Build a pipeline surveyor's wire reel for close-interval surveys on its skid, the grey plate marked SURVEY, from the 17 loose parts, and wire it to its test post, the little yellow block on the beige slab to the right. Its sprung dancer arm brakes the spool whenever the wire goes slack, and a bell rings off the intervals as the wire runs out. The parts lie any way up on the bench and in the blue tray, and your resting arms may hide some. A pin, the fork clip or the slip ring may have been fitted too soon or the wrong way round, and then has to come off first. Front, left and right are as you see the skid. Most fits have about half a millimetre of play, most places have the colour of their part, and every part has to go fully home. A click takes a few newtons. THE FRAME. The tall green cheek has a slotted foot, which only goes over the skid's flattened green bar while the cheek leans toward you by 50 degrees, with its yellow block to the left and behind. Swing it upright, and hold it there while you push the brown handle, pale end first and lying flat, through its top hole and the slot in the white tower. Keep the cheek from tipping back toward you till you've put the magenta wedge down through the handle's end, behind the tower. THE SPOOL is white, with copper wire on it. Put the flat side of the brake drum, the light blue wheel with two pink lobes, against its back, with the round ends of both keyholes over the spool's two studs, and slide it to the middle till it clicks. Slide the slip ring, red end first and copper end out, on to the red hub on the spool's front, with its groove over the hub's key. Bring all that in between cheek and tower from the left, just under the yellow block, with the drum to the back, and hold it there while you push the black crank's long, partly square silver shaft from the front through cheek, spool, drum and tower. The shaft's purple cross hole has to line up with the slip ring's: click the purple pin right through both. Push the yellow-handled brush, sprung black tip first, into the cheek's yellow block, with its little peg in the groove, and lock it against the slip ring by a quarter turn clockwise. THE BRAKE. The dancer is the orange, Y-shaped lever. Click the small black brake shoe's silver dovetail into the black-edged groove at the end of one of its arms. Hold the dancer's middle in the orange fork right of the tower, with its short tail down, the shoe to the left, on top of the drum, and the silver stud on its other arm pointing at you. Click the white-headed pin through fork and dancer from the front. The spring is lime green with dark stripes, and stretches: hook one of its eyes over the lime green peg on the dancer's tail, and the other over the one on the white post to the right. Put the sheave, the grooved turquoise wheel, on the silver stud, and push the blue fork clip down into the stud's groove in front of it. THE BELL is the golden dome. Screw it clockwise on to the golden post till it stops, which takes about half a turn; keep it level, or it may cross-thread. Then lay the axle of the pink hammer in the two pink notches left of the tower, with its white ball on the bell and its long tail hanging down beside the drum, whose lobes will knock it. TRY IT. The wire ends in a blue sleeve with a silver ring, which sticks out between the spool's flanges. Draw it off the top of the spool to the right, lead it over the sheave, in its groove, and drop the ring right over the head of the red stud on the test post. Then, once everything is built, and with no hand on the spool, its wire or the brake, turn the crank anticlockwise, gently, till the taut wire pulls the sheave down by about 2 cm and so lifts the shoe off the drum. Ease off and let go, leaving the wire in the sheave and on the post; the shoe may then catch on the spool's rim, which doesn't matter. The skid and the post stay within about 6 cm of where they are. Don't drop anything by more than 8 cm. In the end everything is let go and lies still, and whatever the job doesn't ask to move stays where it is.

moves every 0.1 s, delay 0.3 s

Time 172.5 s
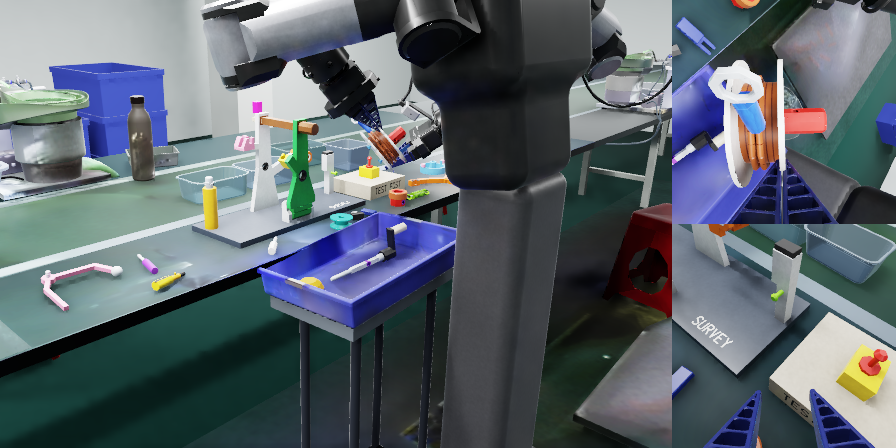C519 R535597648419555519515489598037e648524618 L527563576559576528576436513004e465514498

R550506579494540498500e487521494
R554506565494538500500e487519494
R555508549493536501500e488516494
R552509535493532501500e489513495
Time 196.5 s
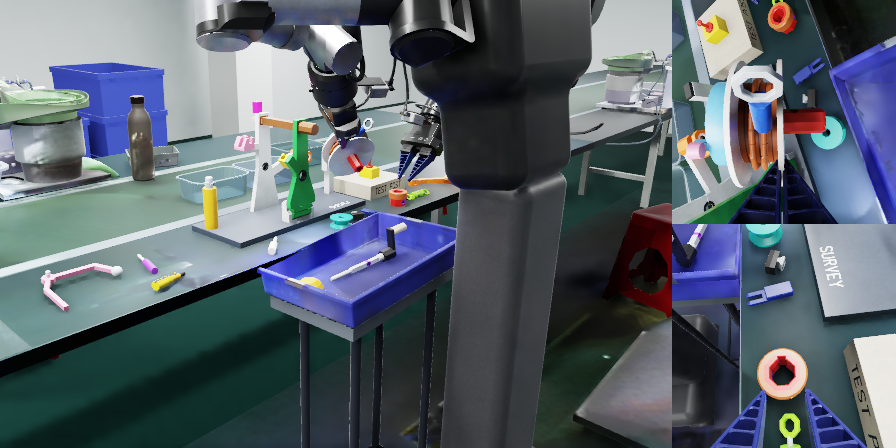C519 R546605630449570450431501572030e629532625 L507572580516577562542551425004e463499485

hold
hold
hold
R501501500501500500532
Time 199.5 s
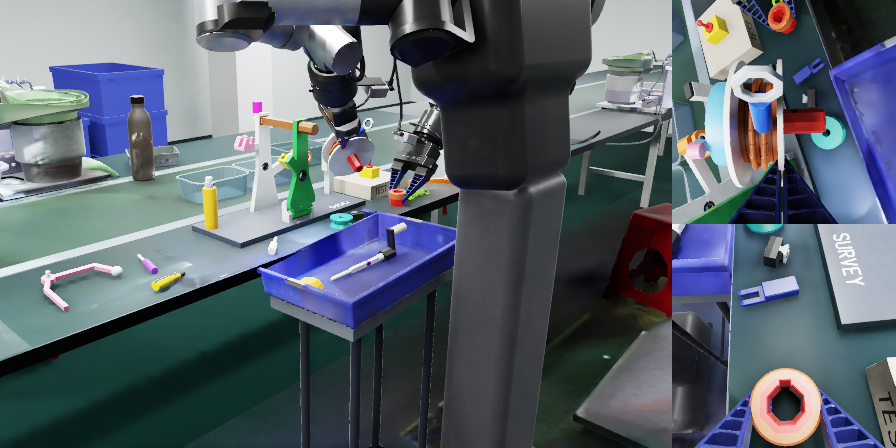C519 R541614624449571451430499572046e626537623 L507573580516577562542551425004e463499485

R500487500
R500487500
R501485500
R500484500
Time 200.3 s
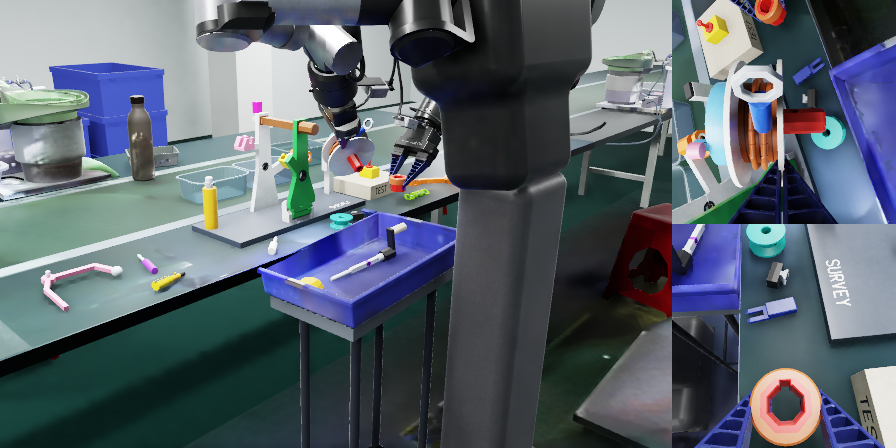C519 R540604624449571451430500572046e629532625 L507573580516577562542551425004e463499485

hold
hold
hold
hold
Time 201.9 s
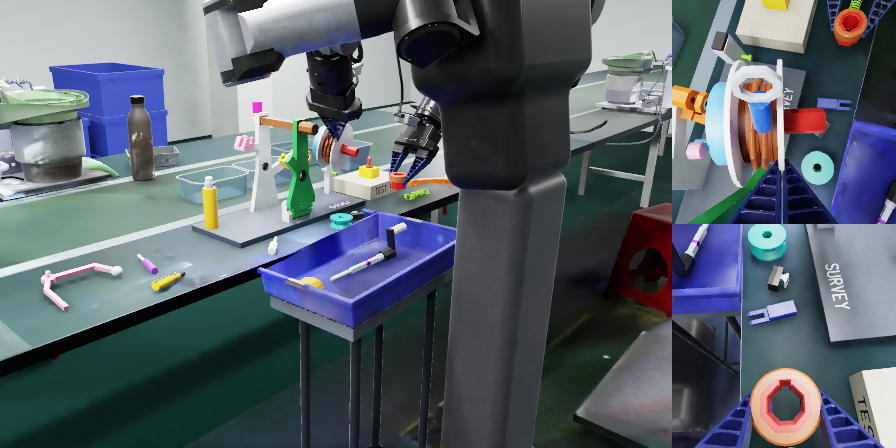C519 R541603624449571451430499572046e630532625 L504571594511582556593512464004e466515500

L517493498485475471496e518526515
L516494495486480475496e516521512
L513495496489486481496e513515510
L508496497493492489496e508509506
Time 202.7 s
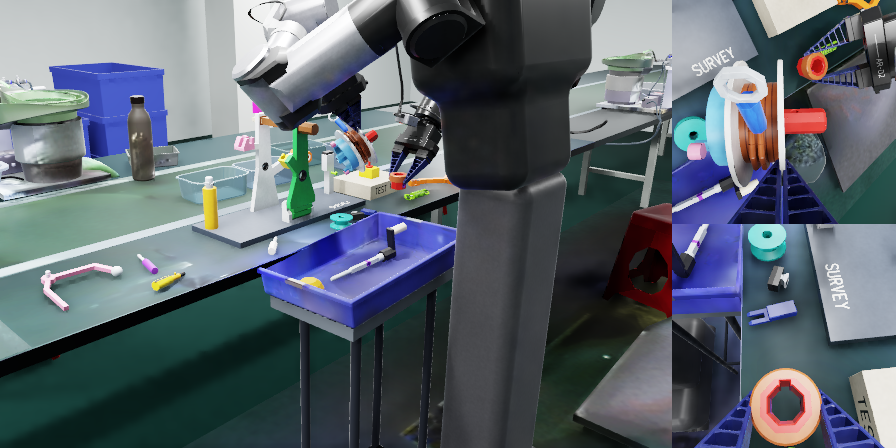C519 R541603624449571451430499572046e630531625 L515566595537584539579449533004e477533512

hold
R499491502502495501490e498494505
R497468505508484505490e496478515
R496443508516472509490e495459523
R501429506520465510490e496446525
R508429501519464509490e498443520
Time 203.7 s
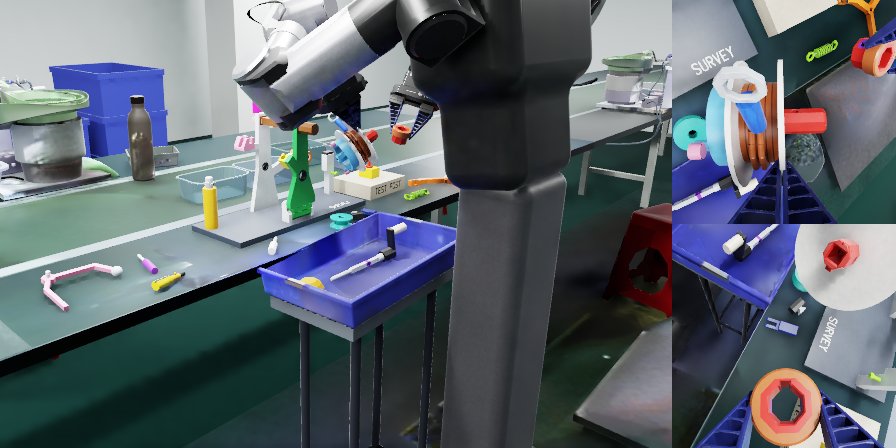C519 R543570626467580449406472517046e628509635 L515566595538584539579449533004e477533512

hold
hold
hold
R499501499501498501490e500499500
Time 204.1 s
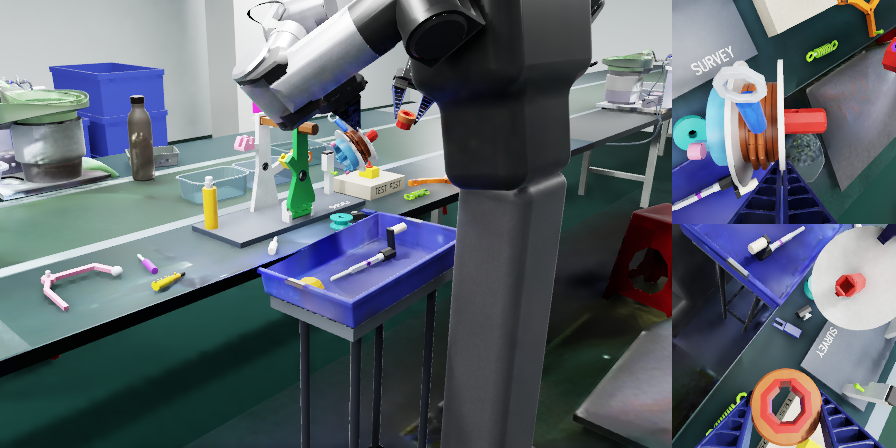C519 R545567626470581450405471509046e628502636 L515566595538584539579449533004e477533512

R497502497505493502490e498498501
R495504495510486504490e495496502
R492505493514479507490e492493503
R490505491517473508490e489491504
R489504490519468509490e487489504
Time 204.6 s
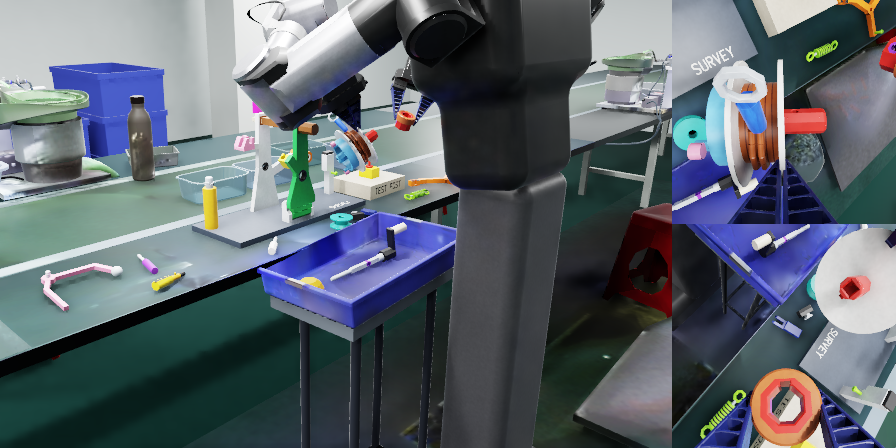C519 R544567626472583452405468501046e627502636 L515566595538584539579449533004e477533512

R488504488521464510490e486487504
R489503487523461510490e486486504
R489501486523458510490e486484503
R489499485523456510490e486483502
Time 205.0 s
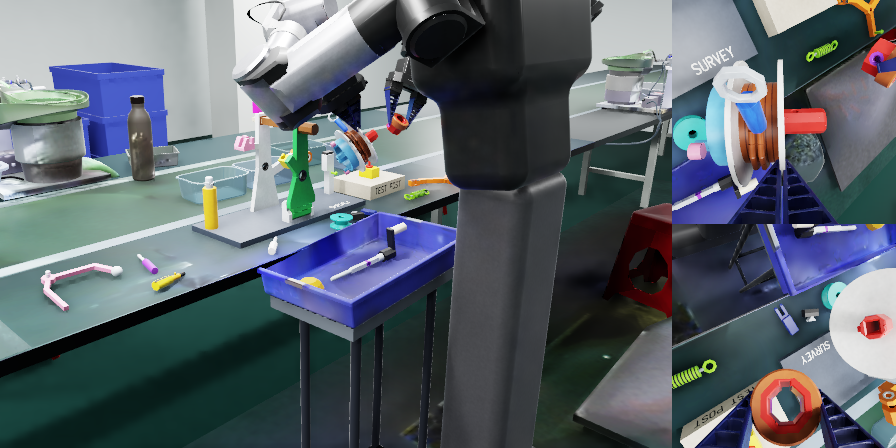C519 R539570622479592467424464447046e622497638 L515566595538584539579449533004e477533512

R491498485522457509490e487482501
R492497484521458508490e489482500
R494497485519460507490e490483500
R496497484517464506490e492484499
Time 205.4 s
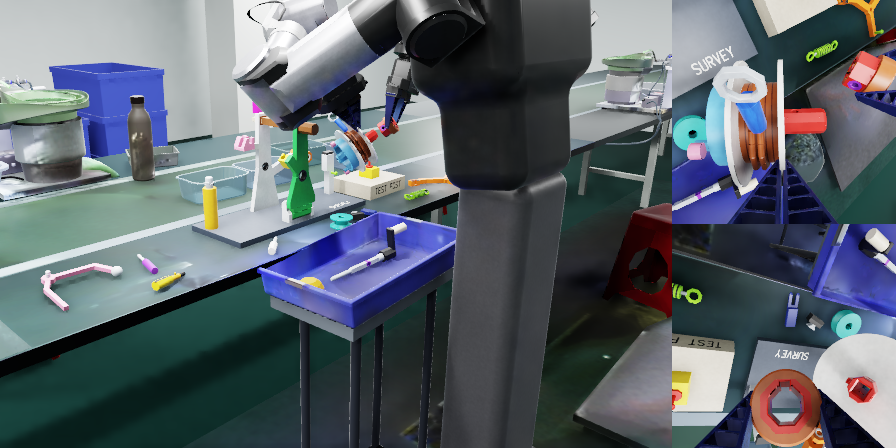C519 R535570617480597485470479407046e617492639 L515566595538584539579449533004e477533512

R498497486515469505490e494486499
R499497487512474504490e496488499
R500497490508481503490e498491499
R500498494505489502490e499495499
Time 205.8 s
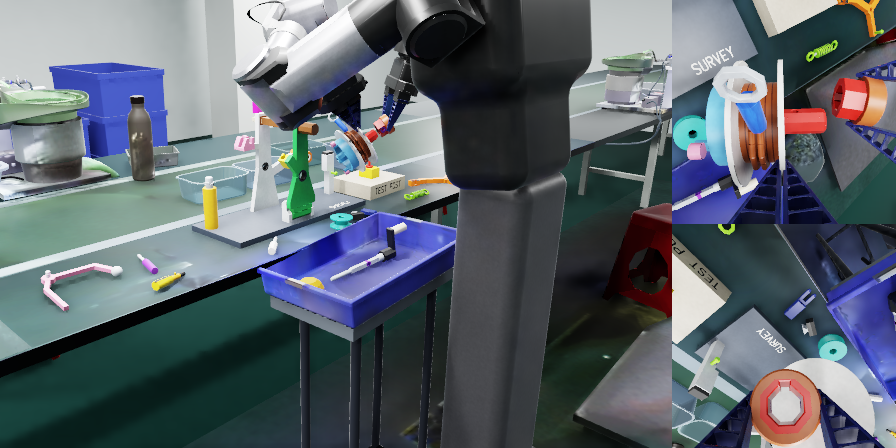C519 R532569611475597499525506403046e613485639 L515566595538584539579449533004e477533512

R500499498502496501490e500498500
hold
hold
hold
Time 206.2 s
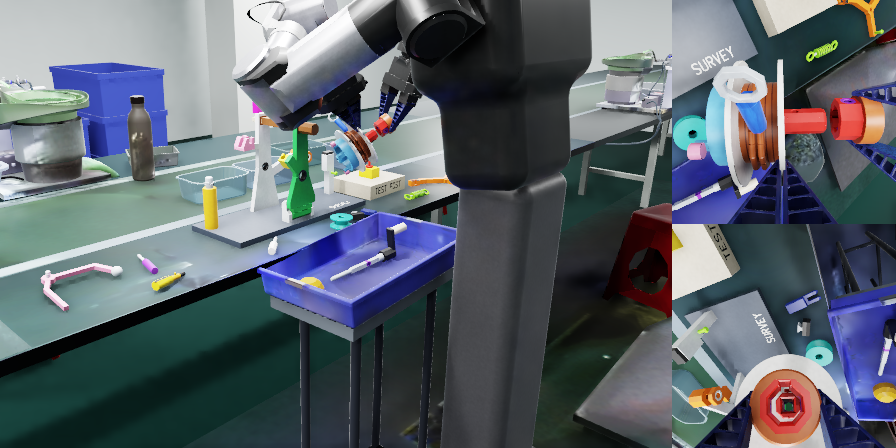C519 R532568608471596503546517413046e612482638 L515566595538584539579449533004e477533512

hold
R499501499
R498502499
R497503498
R497503499
R497503499
R498503499
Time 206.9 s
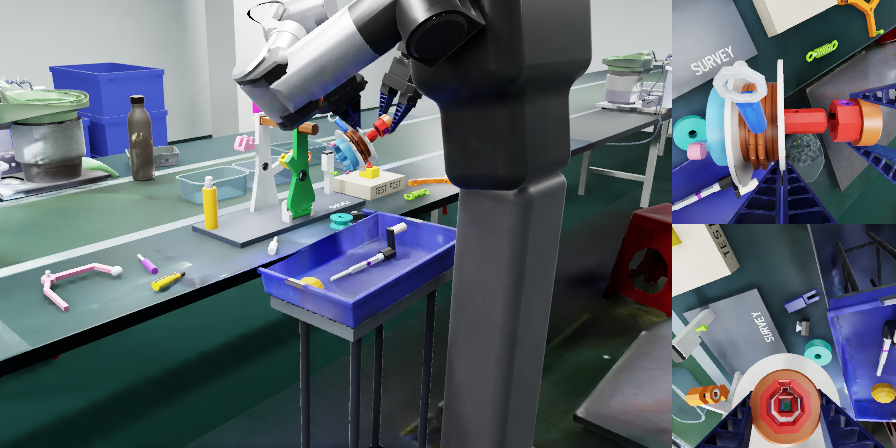C519 R532568608471596503547517413046e612482639 L515566595538584539579449533004e477533512

R498503499
R498503499
R497503499
R498502499
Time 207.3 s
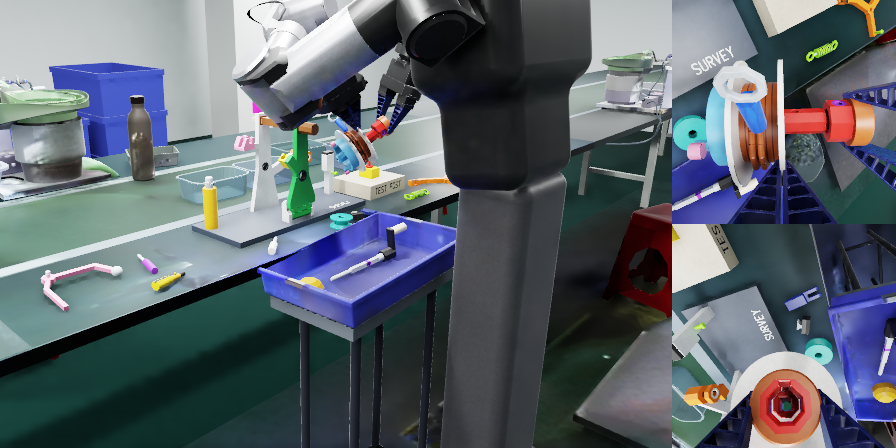C519 R530569607471596503547517413046e610483639 L515566595538584539579449533004e477533512

R498502499
R497502499
R497502499
R498502499
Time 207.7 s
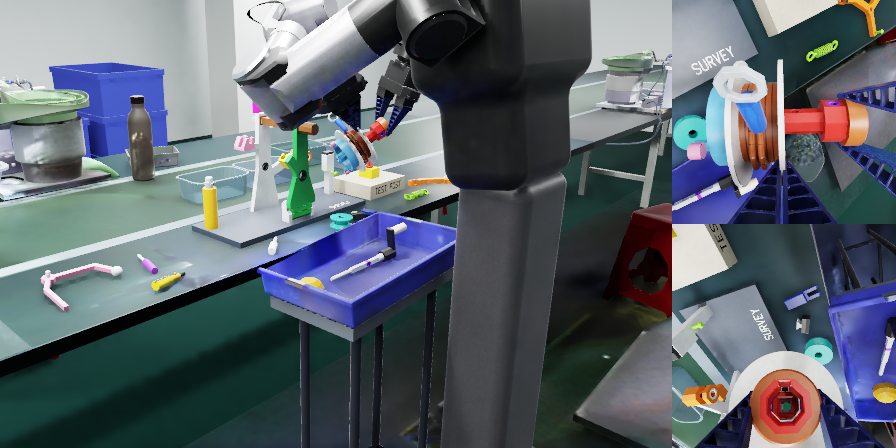C519 R530570607471596503547517413046e609484639 L515566595538584539579449533004e477533512

hold
hold
hold
hold
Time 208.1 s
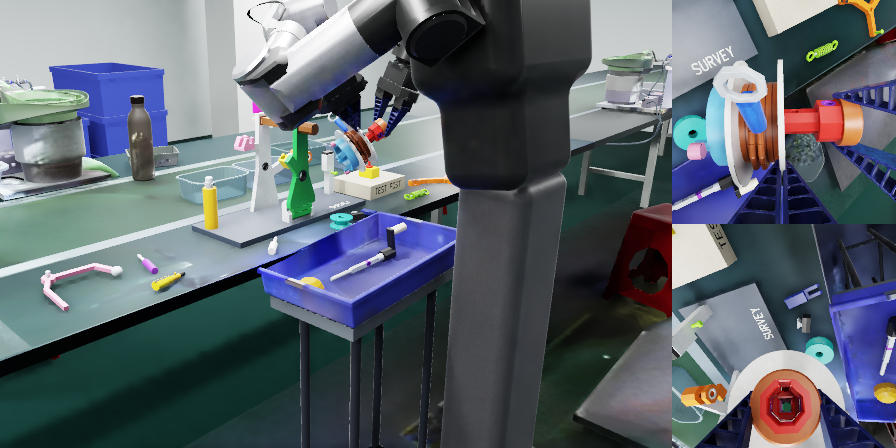C519 R529570607471596503547517413046e607484639 L515566595538584539579449533004e477533512

R497502499
R495503498
R495503498
R496503499
R496503499
R496503499
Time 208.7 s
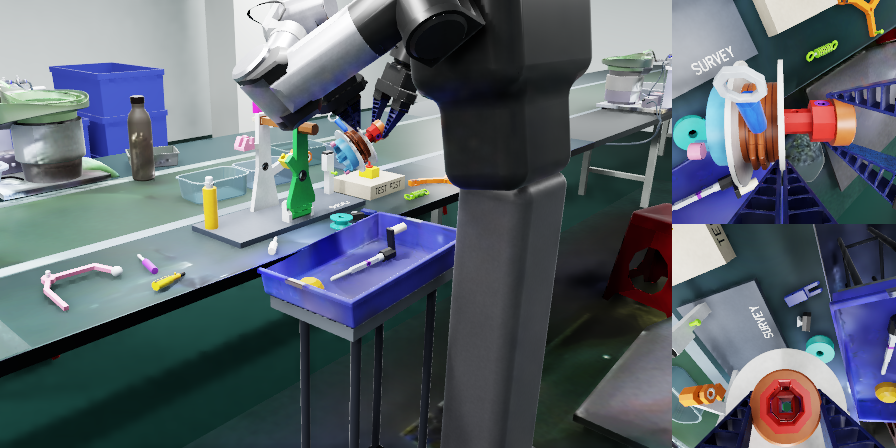C519 R527571606471596503547517413046e606485639 L515566595538584539579449533004e477533512

R497502499
R497502499
R497502499
R498502499
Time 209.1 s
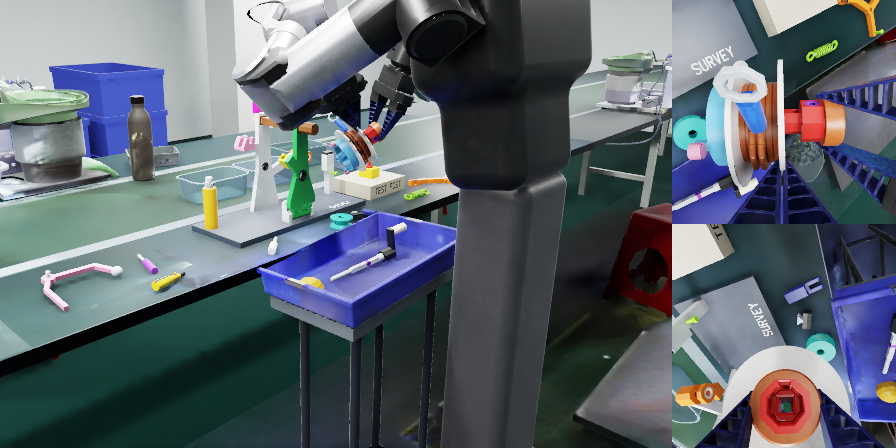C519 R526572605471596503547517413046e604486639 L515566595538584539579449533004e477533512

hold
R498501499
R497502499
R497502499
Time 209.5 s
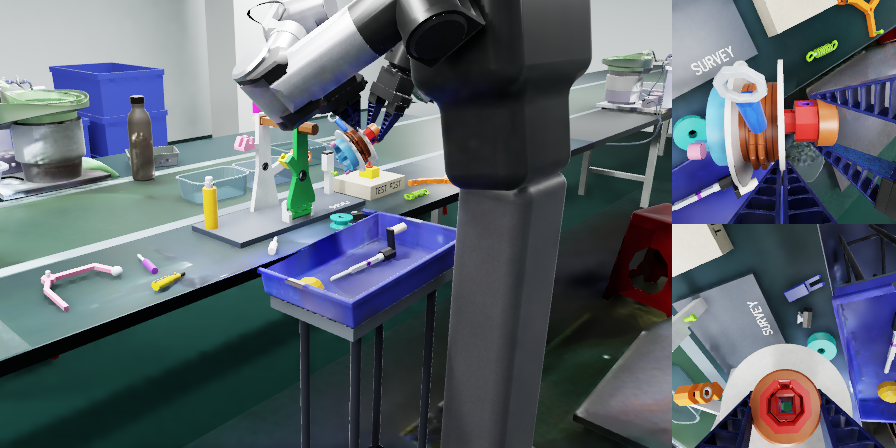C519 R525573605471596503547517413046e603487639 L515566595538584539579449533004e477533512

R498502499
R498502499
R497502499
R497502499
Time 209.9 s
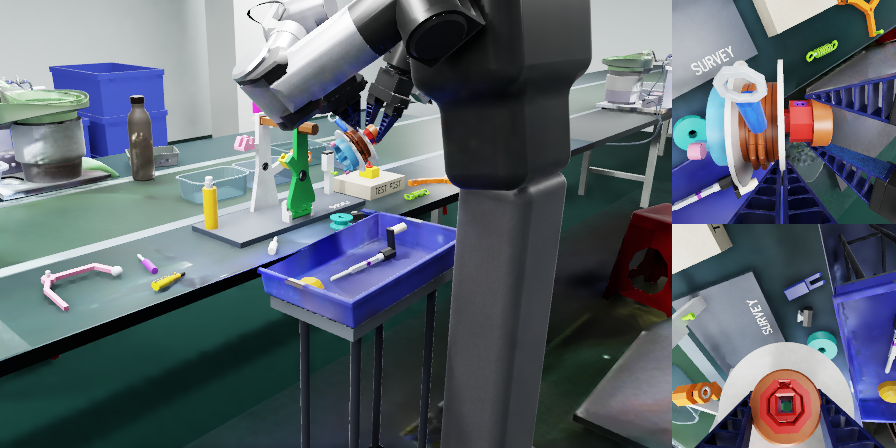C519 R524573604471596503547517413046e601487639 L515566595538584539579449533004e477533512

R498501500
R499501500
hold
hold
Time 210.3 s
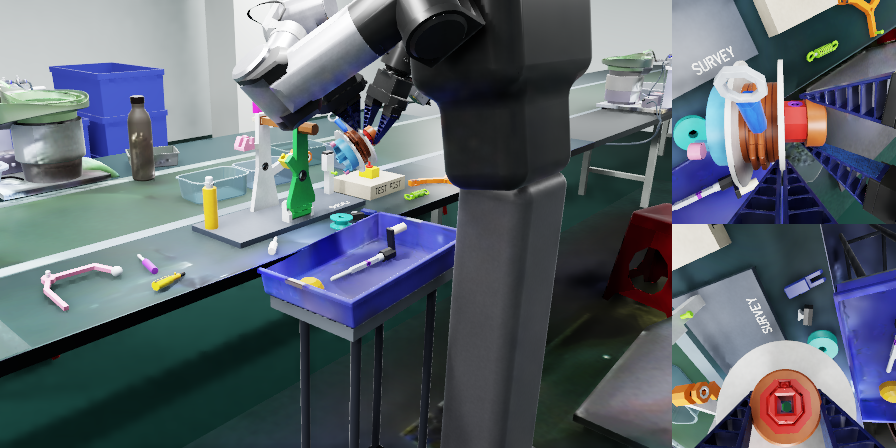C519 R523574604471596503547517413046e600488639 L515566595537584539579449534004e477533512

hold
R500500500500500500516
R500500500500500500516
R500500500500500500513
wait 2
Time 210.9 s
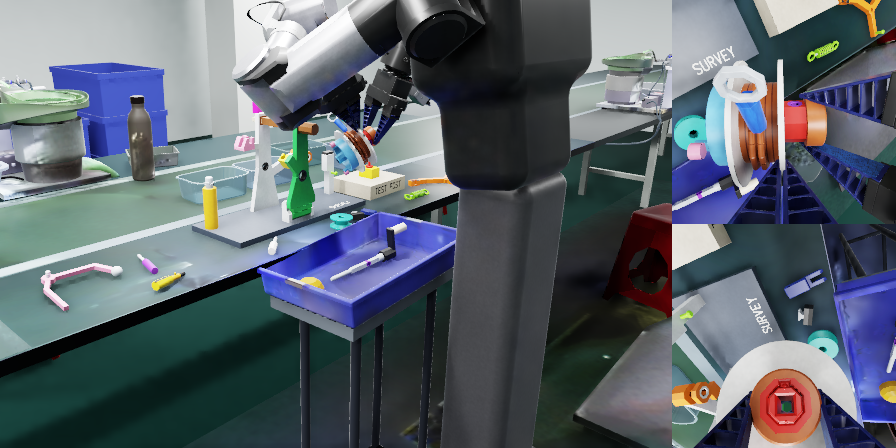C519 R523574604471596503547517413052e600488639 L515566595538584539579449533004e477533512

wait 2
R502494500
R504489500
R503484500
R503484500
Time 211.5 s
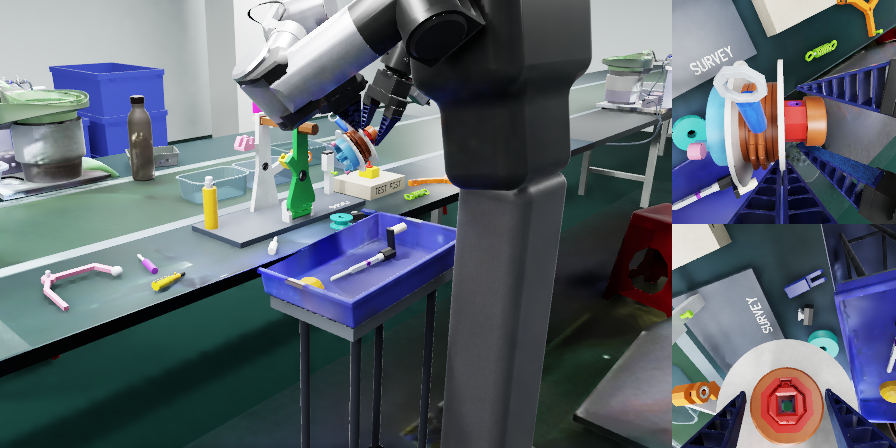C519 R523574604471596503547516413060e600487639 L516566595538584539579449533004e477533512

R503484500
R502490501
R500496501
hold
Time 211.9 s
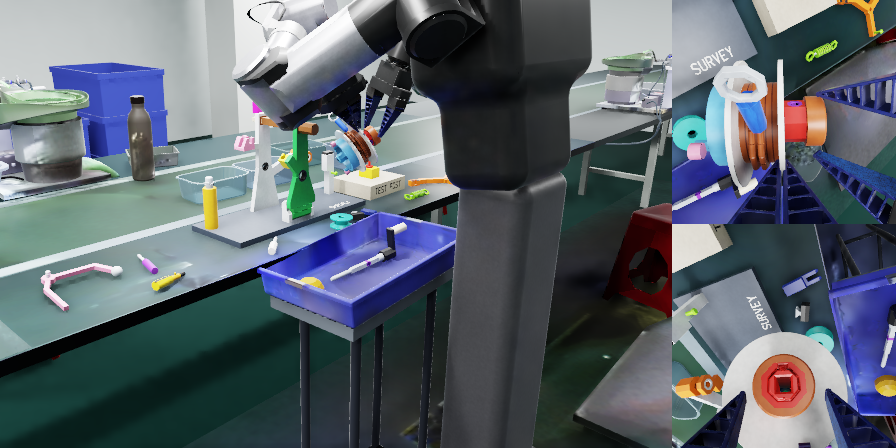C519 R525568604471596503547516413060e602485639 L516566595538584539579449533004e477533512

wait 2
L497503495500504502496e495495495
L491510486501510505496e486486486
L490511484501510506496e485484484
L494507490500505503496e493492492
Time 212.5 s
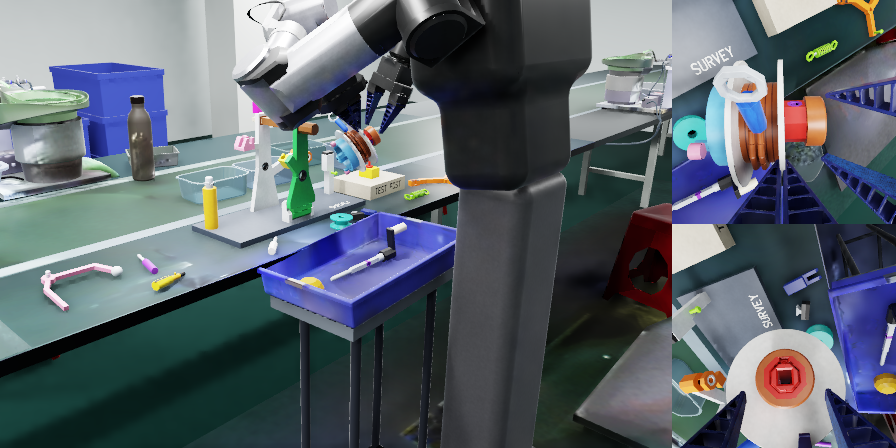C519 R525567604471596503547517413060e603484639 L515566594538584539580449532004e477532512

L501501498
hold
hold
hold
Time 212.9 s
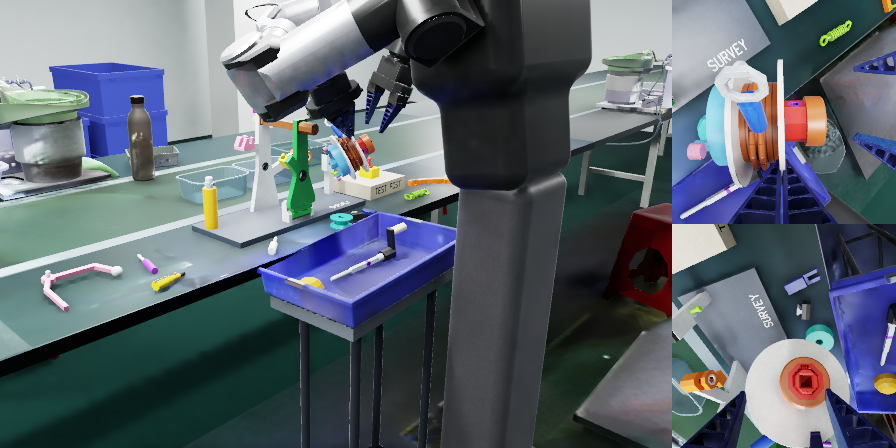C519 R525567604471596503547517413060e603484639 L512569590536586536586454523004e473528508

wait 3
L500500497500501500496e499499499
L498499491501505501496e496496494
L496499484502510502496e493492487
L495499477503514502496e490489481
L495498471504517502496e489487476
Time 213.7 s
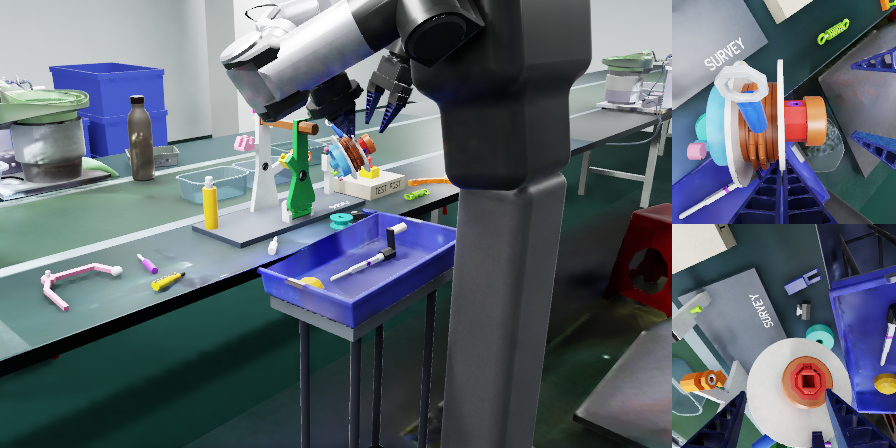C519 R525567604471596503547517413060e603484639 L512569588538586535586454520004e472527506

L495497468504518502496e489485473
L496496467504518502496e490483473
L497495467505518501496e492483473
L499495468504516500496e494484474
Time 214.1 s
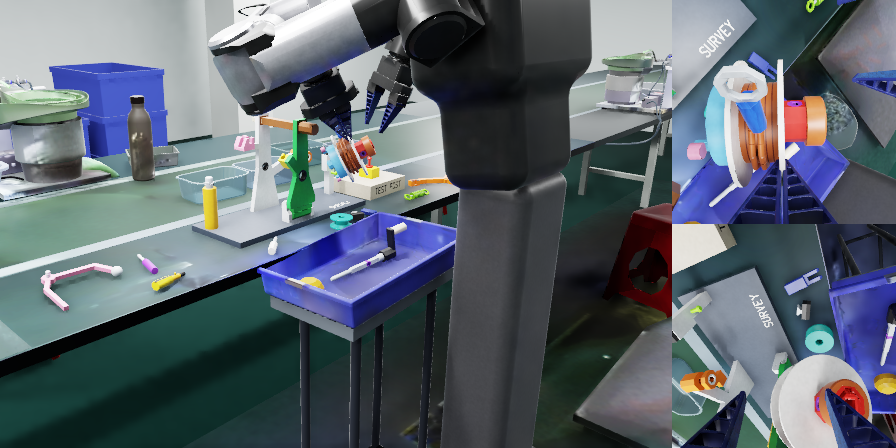C519 R525567604471596503547517413060e603484639 L510568577544585530589456495004e468522497

L499496473503513500496e496485478
L500496480503510500496e497488483
L500498487502505500496e499493489
L500500494e500497495
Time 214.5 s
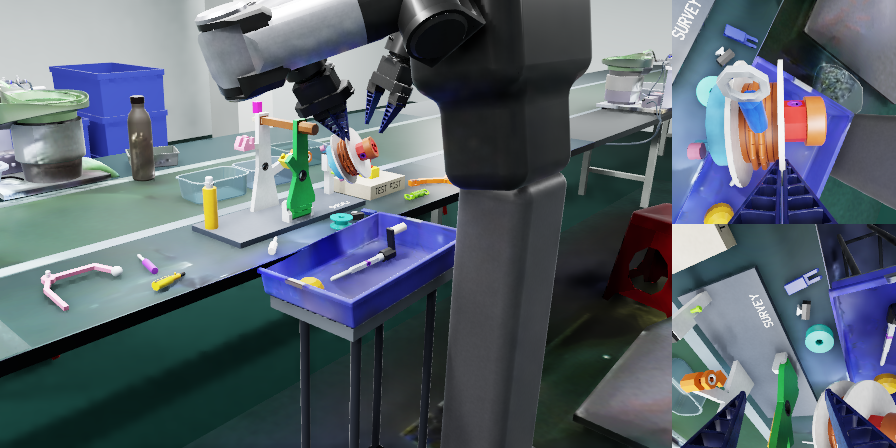C519 R525567604471596503547517413060e603484639 L510566566549583525586457474004e466516489

hold
hold
hold
hold
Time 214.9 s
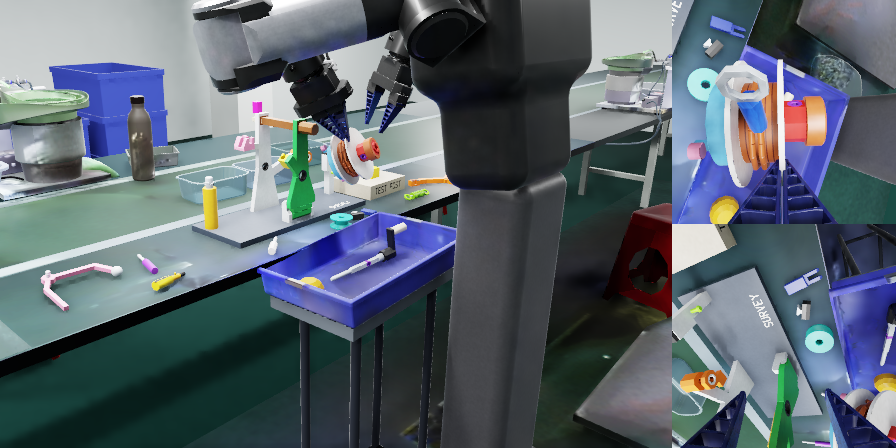C519 R525567604471596503547517413060e603484639 L510565562551583523584458467004e465513484

L496500497499501501496e500498499
L484502489498503502496e499495495
L468504478497504503496e499490488
L456503469495505504496e499486482
L452499462495506503496e500484481
L453494458496507502496e501482479
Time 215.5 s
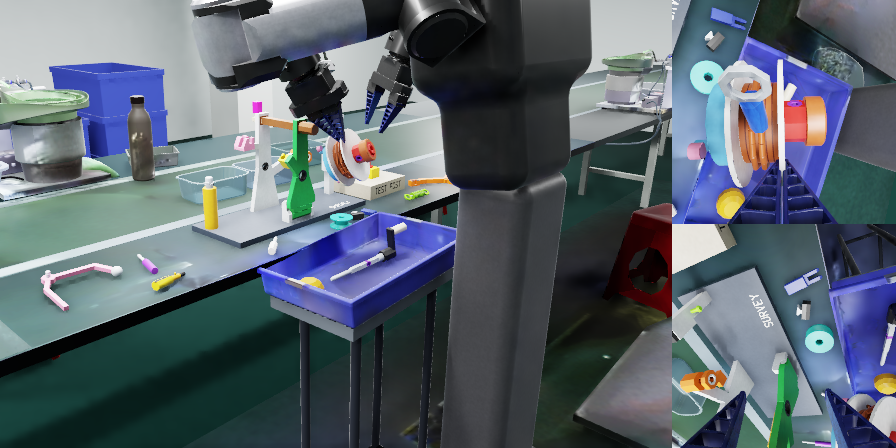C519 R525567604471596503547517413060e603484639 L503566557550585519584459463004e465511482

L457491457496506501496e502482480
L465489461497505500496e502484484
L474489469498504499496e502487487
L485492481e501492493
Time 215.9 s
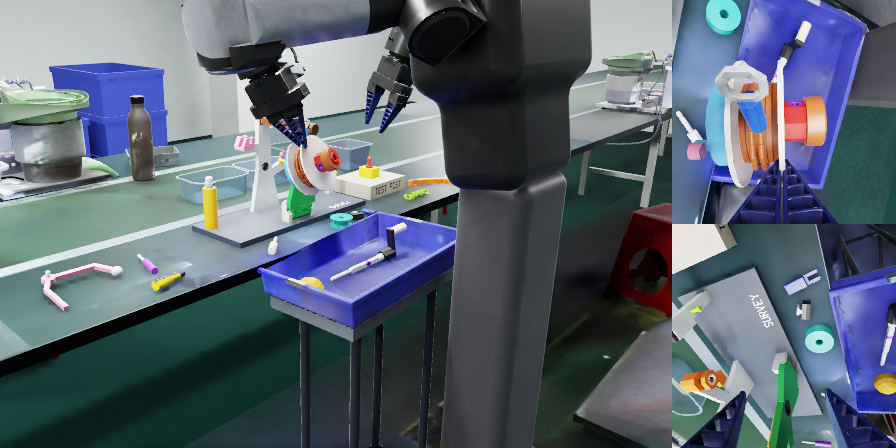C519 R525567604471596503547517413060e603484639 L485564539549587508580459456004e465505474

L494497493e500497498
L499499498
hold
hold
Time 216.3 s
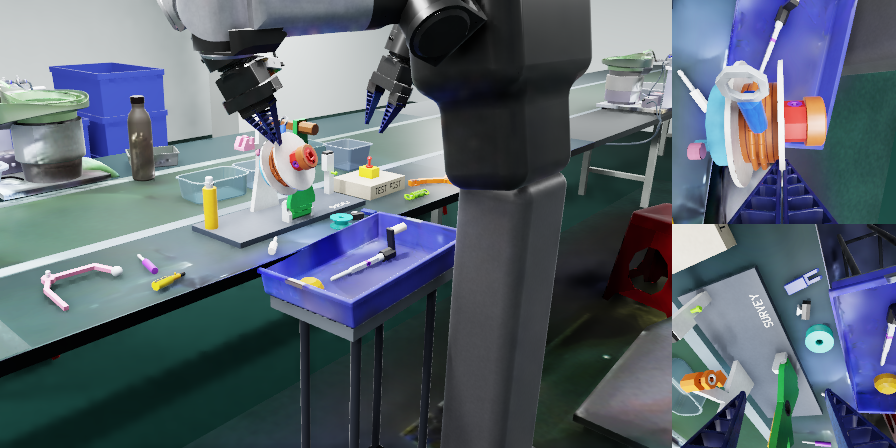C519 R525567604471596503547517413060e603484639 L478561531549587505578458454004e466501470

hold
L496504505501501501496e499503505
L486514521504502505496e497509515
L476526541507503509496e495516528
L469532556508504513496e495519539
L467535563508506516496e497519547
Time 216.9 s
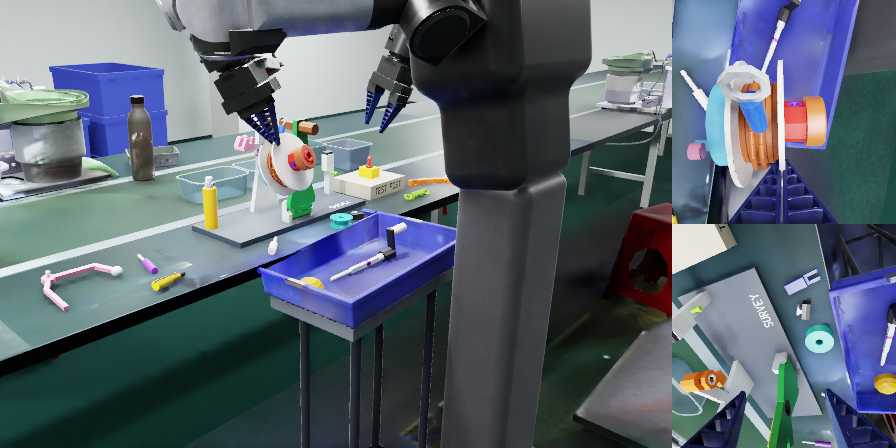C519 R525567604471596503547517413060e603484639 L475564534547588506579462452004e465503474

L469532565508508517496e500516549
L473526559506509517496e503512546
L479518548504508514496e505508538
L488510530503505509496e504504524
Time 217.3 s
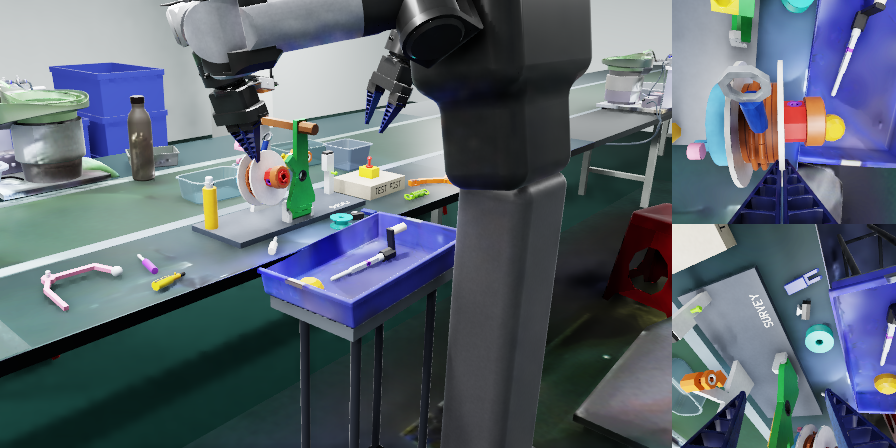C519 R525567604471596503547517413060e603484639 L462578559527595514579486441004e464509489

L495504511501502504496e502501508
L498501502
hold
hold
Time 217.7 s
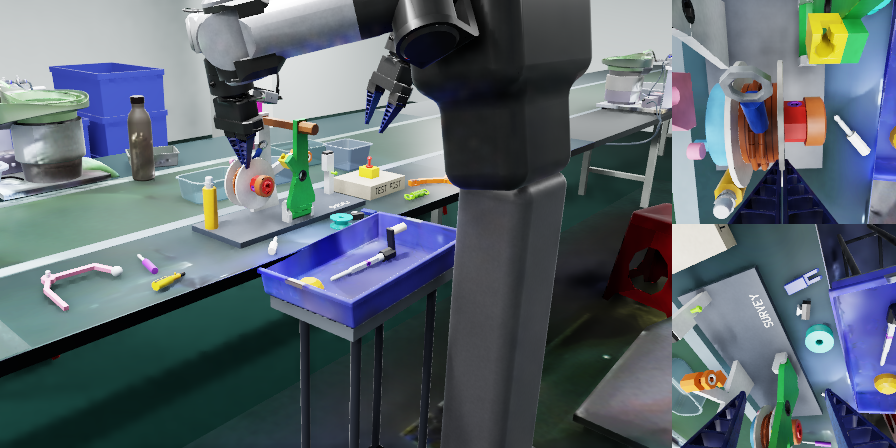C519 R525567604471596503547517413060e603484639 L456583573515597517575500434004e465512501

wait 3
R501507496500500499500e495504500
R506527487500498495500e483515501
R514551472500496491500e469531500
R519565458500495490500e460545496
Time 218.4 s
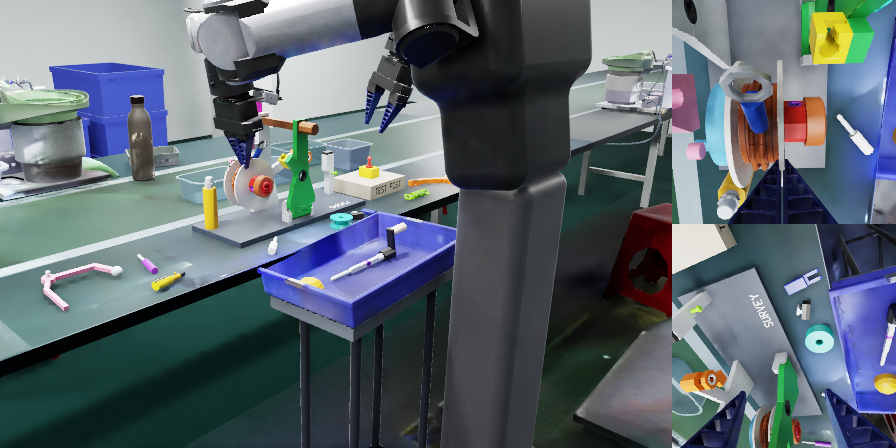C519 R525567604471596504547518413060e600486639 L456583573515598517575500434004e465512501

R523567444499494491500e457553489
R525562436498493493500e460556482
R524550436497493496500e468553478
R520535445497495498500e477543479
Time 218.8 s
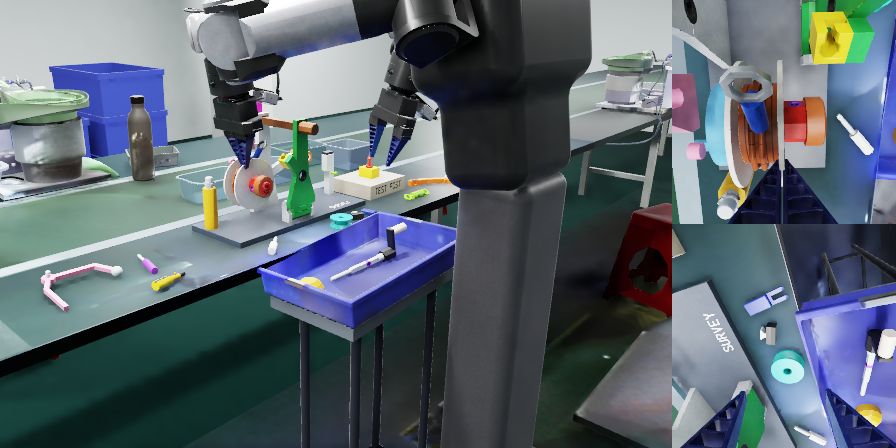C519 R530591588481598503554513417060e588500636 L456583573514598517575500434004e465512501

R514520463498497499500e486527485
R507508484e495511493
R503502497
hold
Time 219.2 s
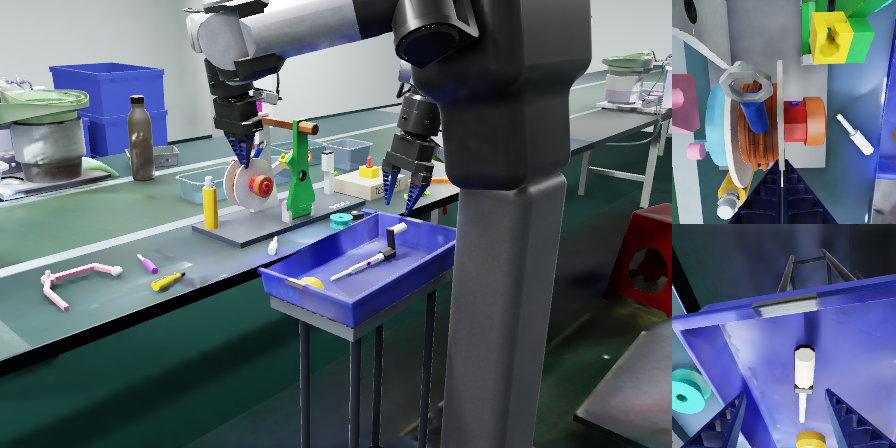C519 R537606566484599498561508421060e578516630 L456583573514598517575500434004e465512501

hold
hold
R500507499499500499479
R498512500499500499479
R498515500500500500486
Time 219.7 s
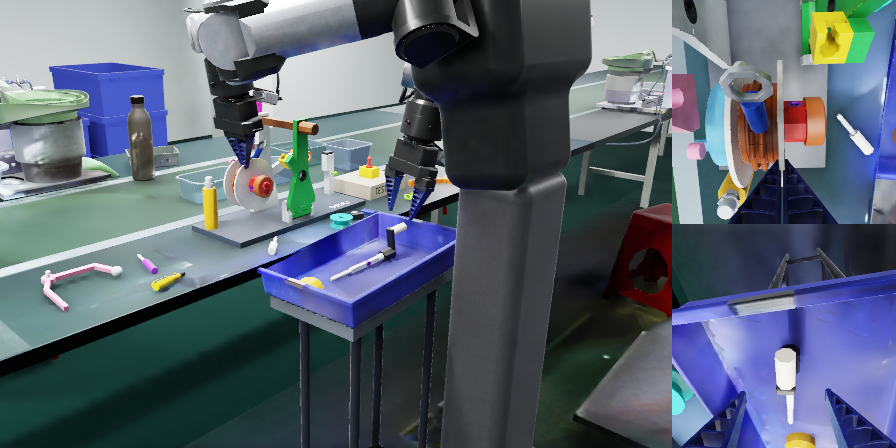C519 R538606566484599498561508421060e577519628 L456583573514598517575500434004e465512501

R498515499
R499515498e495503496
R498514499e495503496
R498508500500500500463
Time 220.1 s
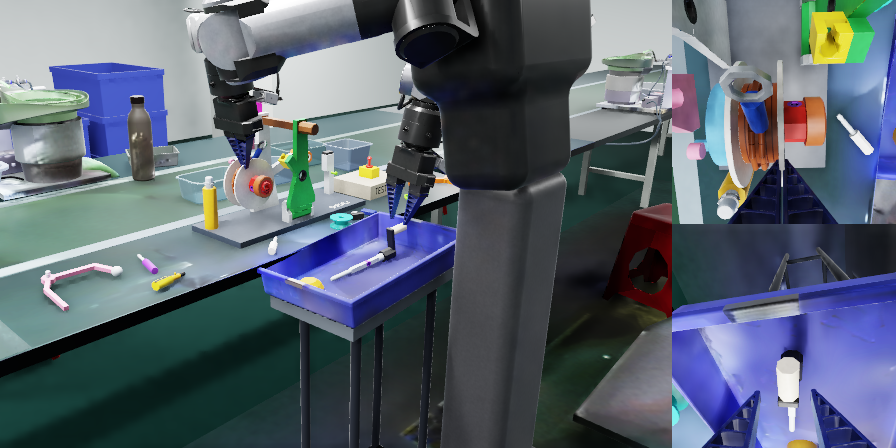C519 R537611566485599498561508421038e577520628 L456583573514598517575500434004e465512501

R500503500500500500463
R500501499500500500478
R500501499500500500484
R501501499500500499484
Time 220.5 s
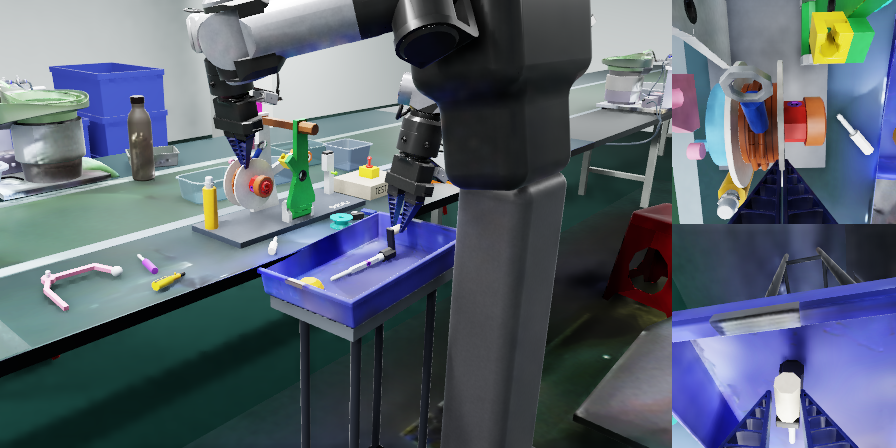C519 R537615566485599498561508421020e576522627 L456583573514598517575500434004e465512501

R501501499500500499484
R496501505
R493502510
R493502510
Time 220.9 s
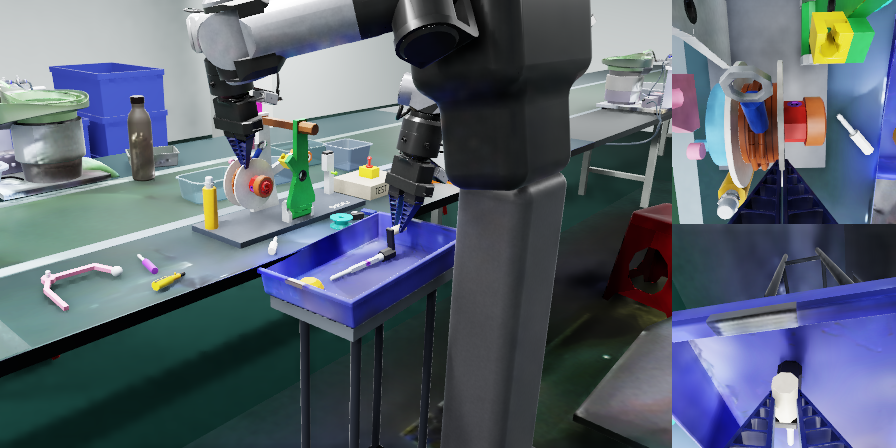C519 R537615565485599498561507421017e576521627 L456583573514598517575500434004e465512501

R494503510
R494505510
R495504510
R496505509
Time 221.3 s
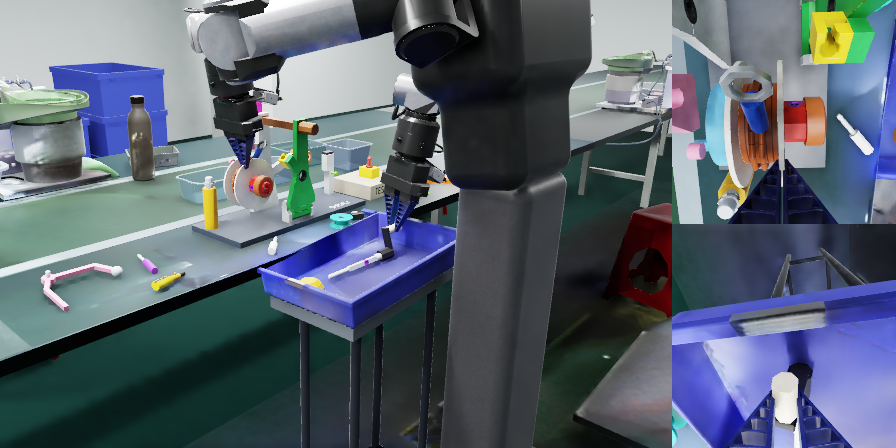C519 R534616568485599498561507421017e576520627 L456583573514598517575500434004e465512501

R495506510
R496505509
R496507508
R495509509e506505501
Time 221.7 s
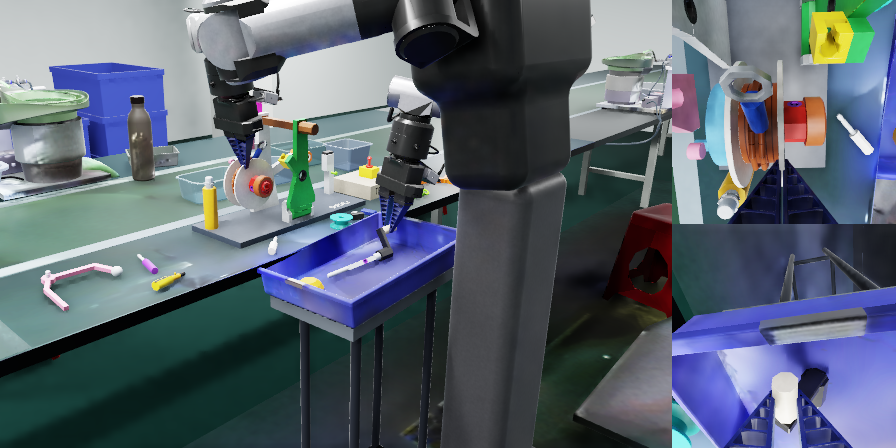C519 R532618572485599497561507421017e577520628 L456583573514598517575500434004e465512501

R497507507e506506500
R498508505
R498511505
R499510504
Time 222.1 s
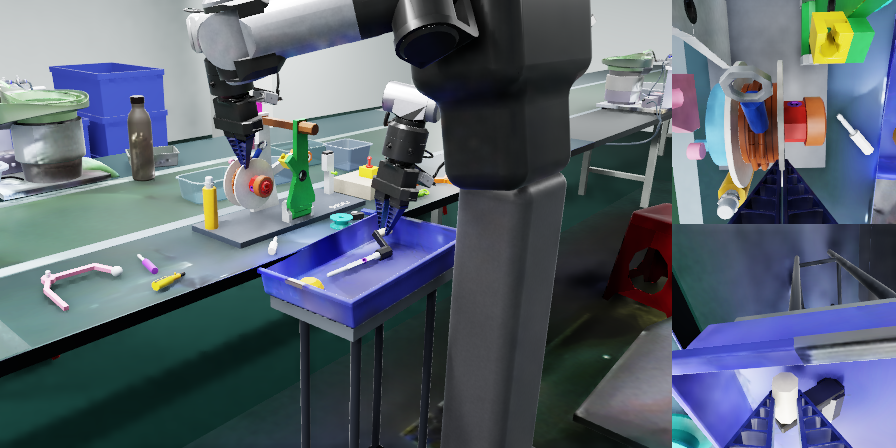C519 R530621576485599498561507421017e578521628 L456583573514598517575500434004e465512501

R500511502
R500513501
R501510500
R501504500500500500516
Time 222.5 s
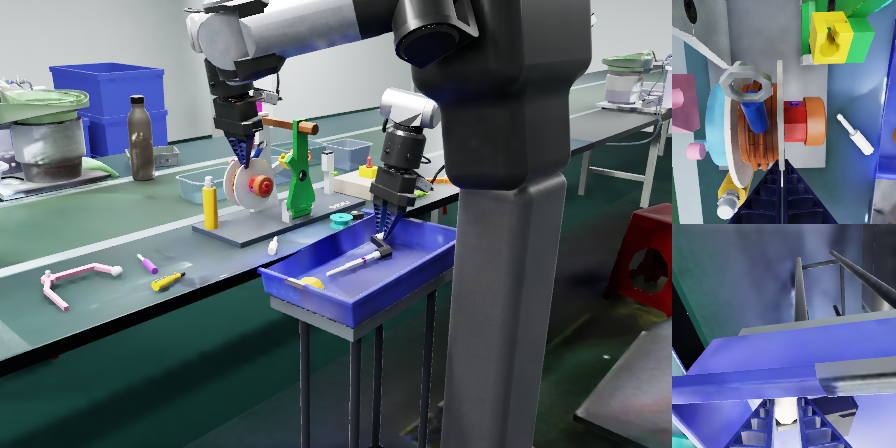C519 R529624577485599498561507421017e579523628 L456583573514598517575500434004e465512501

R500501499499500500516
R500500499499500500513
hold
hold
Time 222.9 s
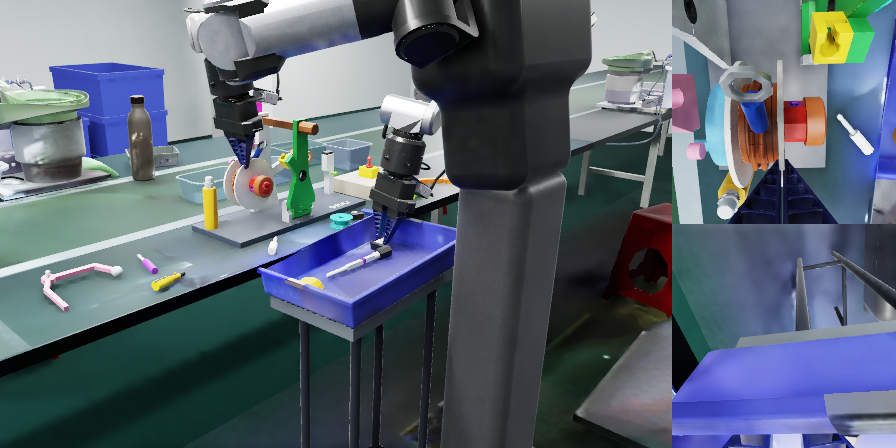C519 R529627578485599498561507421025e579524627 L456583573514598517575500434004e465512501

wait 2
R500495496
R500490492498500499500
R499487490497500498500
R498487492498500498500
